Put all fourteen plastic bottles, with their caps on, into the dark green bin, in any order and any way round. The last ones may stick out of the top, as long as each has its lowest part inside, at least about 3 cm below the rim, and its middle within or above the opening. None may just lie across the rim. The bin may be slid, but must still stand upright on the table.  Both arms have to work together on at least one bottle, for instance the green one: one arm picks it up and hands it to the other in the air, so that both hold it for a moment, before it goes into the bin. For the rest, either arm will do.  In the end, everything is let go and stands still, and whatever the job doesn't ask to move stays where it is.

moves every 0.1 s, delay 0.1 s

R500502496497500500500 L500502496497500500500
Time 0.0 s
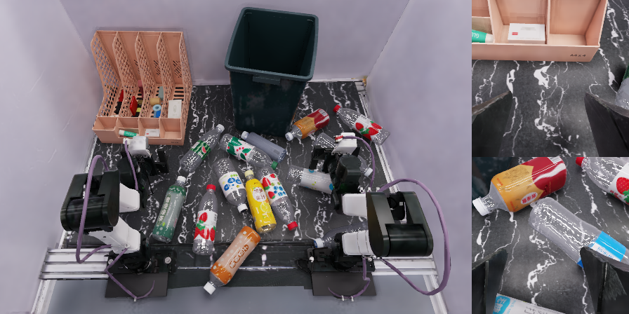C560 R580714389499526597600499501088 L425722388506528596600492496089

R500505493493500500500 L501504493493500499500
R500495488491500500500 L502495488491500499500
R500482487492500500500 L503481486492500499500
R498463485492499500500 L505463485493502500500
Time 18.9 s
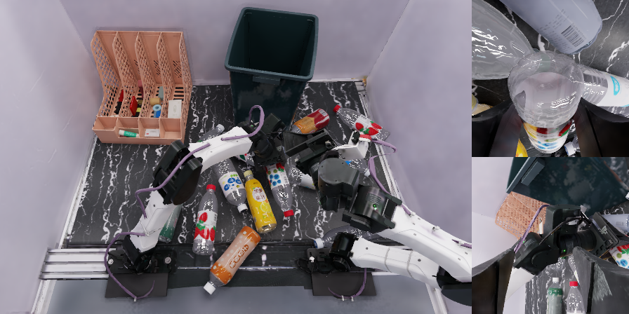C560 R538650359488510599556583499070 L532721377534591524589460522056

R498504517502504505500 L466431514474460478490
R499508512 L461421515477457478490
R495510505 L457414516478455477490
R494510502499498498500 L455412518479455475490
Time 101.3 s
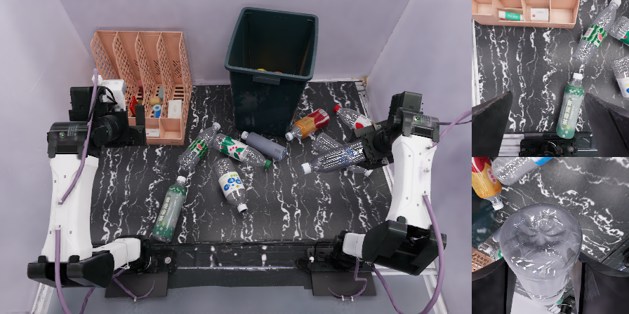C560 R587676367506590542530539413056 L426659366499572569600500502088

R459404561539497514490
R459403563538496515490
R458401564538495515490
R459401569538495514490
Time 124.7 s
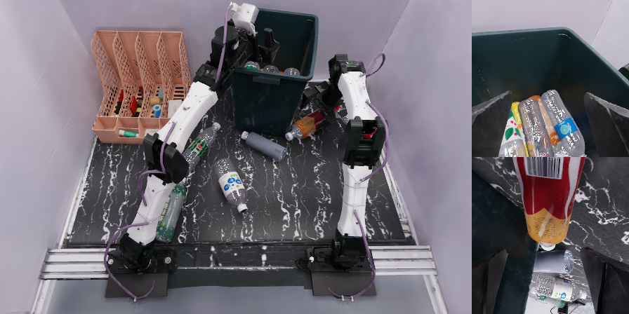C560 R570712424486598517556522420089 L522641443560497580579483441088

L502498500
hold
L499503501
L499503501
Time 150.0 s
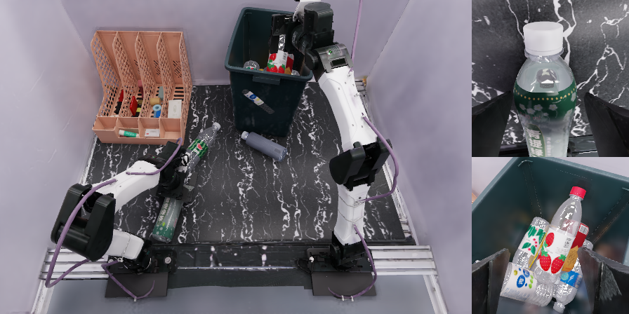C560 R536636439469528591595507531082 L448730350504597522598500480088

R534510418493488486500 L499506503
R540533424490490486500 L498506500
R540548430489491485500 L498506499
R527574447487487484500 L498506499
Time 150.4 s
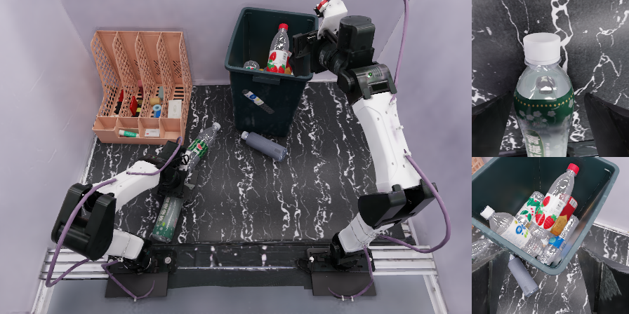C560 R550632408464533587591494540082 L449730352505597525598500480088

R514590461486483484500 L498504499
R497604479485477486500 L499502500500500500460
R487612491486474488500 L500500500500500500460
R480611499488472492500 L500500500500500500460
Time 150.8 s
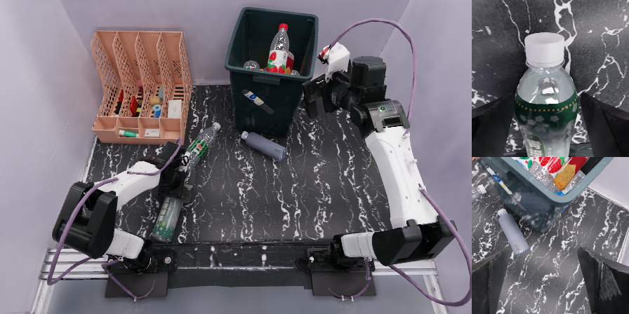C560 R554654395459548577584488553082 L448731352505597524598500480066

R476607500491472496500 L500499500500500500460
R475602502493474499500 L499492496498500500460
R475605505492476502500 L498485492497500501460
R475601506491481503500 L503462498500500499460
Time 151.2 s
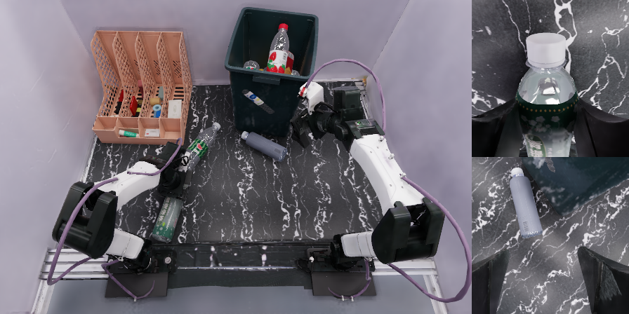C560 R549689392444561556567492574082 L448731352505597524598500480050

R475594506492485503500 L509439507505500496490
R477571503493490503500 L523414528516501490490
R479552501495493502500 L533401540524503486490
R484531500496495502500 L539399541526504484490
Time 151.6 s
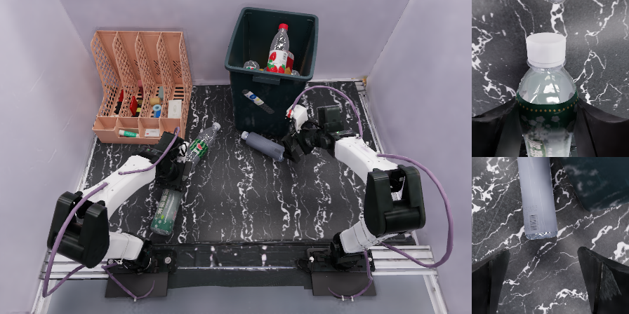C560 R545711392440565546560499580082 L450716357508594532598498480050

R489521498497497502500 L542400538526506483490
R494519496496498502500 L544399537526506482490
R495520494495498502500 L545397537528506481490
R495521492494498502500 L546394537529506481490
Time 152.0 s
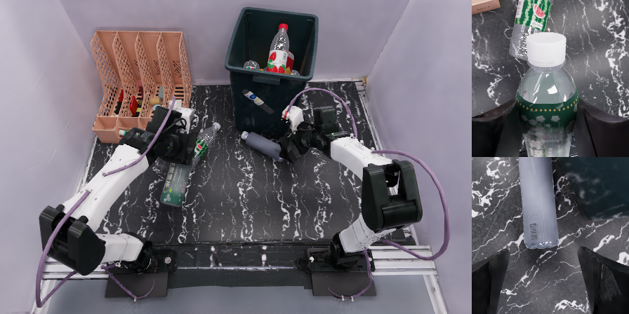C560 R543712394438563547558497581082 L461688370523580555596491473050

R495522491493498501500 L547394538530506480490
R496520492493498501500 L549393540530506479490
R497513494495499501500 L549391541531506478490
R498505497 L549387539532506477490
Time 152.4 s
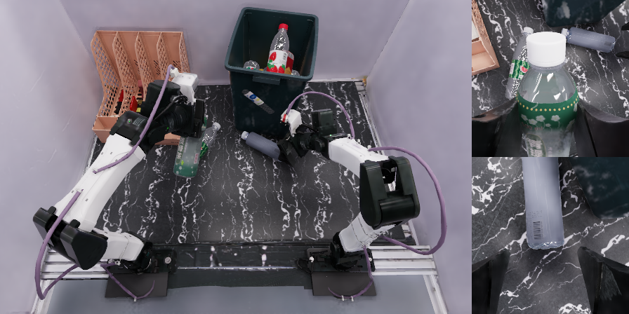C560 R542717393437565543557501582082 L472661382537559572592486464050

R498500498 L548382536534506477490
R499498500 L547379533535506476490
L546376530536506475490
L544374528538506474490
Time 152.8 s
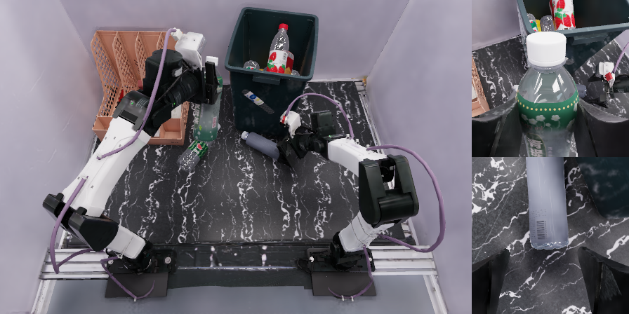C560 R542718392437565541556502583082 L485634394548530583588483455050

L543373526540506474490
L543379528544505475490
L543384529547504476490
L548419539544502483490
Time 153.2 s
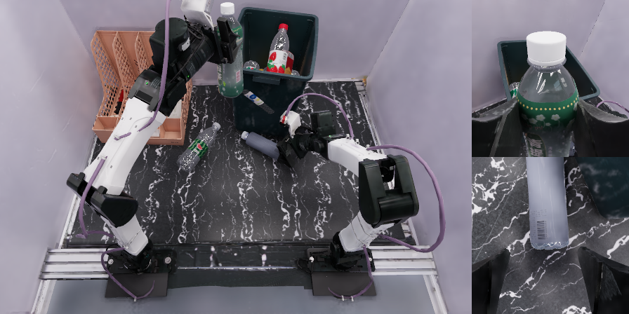C560 R542718392437565541557503582082 L498607407553492584583483446050

L551450547540499489490
L552500547524499497490
L552536543509499503490
L546557528496501506490
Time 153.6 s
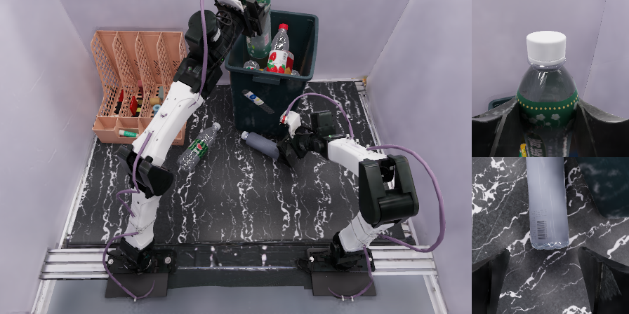C560 R542718392437565541557503582082 L515604427552466578582494443050

L539555516490501507490
L532549504487501506490
L528545500486501505490
L521532497489501503490
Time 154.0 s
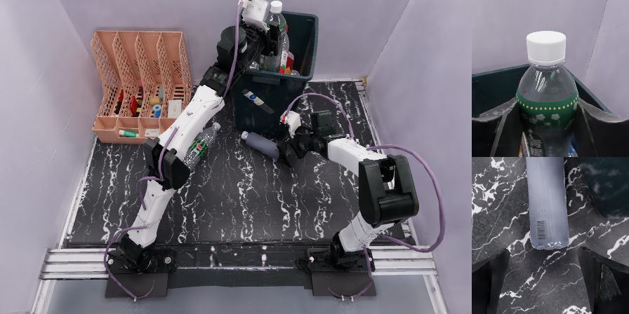C560 R542718392437565541557503582082 L528628436556482581581495442050

L516519496493501501490
L509501494497500498490
L504487493500500496490
L502482493502500495540
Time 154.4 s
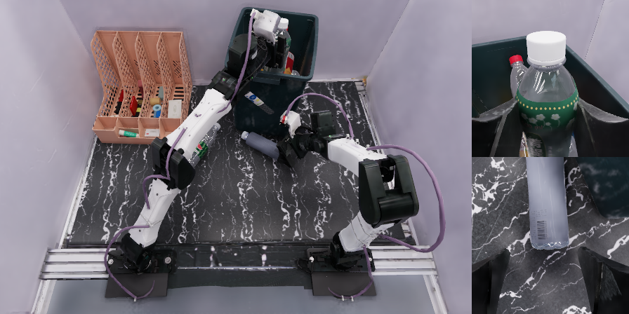C560 R542718392437565541557503582082 L532639436558494581581495442050

L502482493502500495540
L502483493502500495537
L502483493502500495505
L503484493502500496500
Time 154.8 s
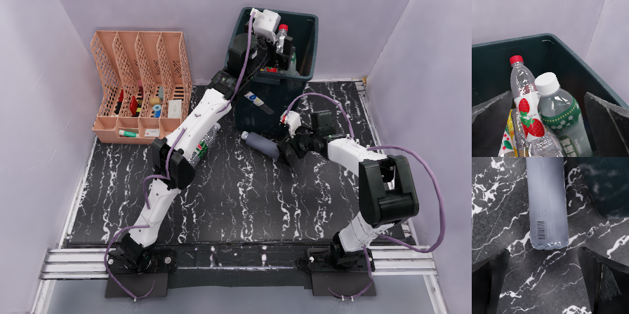C560 R542717392437565542557502582082 L532639436557494582581494442088

L502484494502500496500
L501484495503500497500
L499490498
L498498501
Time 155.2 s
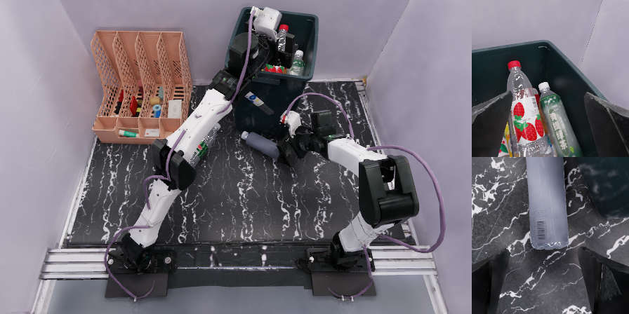C560 R542717392437565542557502582082 L533635435557490581581492442088

L498500501
L499501501
hold
L500502501
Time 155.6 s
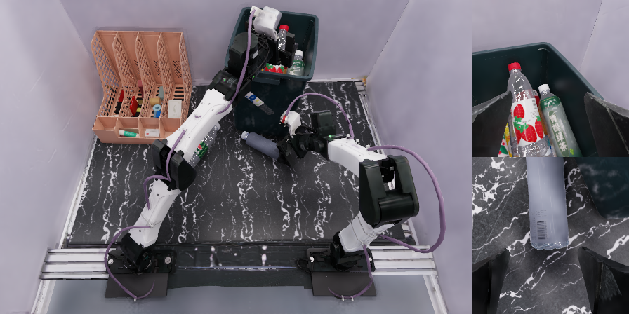C560 R542717392437565542557502582082 L533634434557489581581492442088

L500502501
L500502500
L500502500
L500502500
L500503501
R494510506500499500500 L493506497497500506500
R488519512500497500500 L487509494495500511500
R480532518500497500500 L465510483489499519500
R475542522500497500500 L444501470486498524500
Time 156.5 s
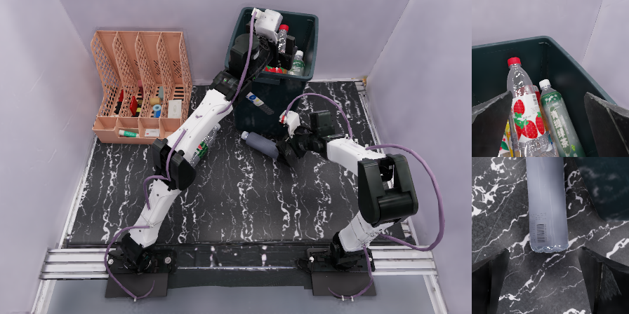C560 R540719393436565541556502583082 L533639435558495582581494442088

R476536523 L418493455482495525500
R479525524503499501500 L402486446480493524500
R486509522505501502500 L400502441476492522500
R491500519505501502500 L404522442473491521500
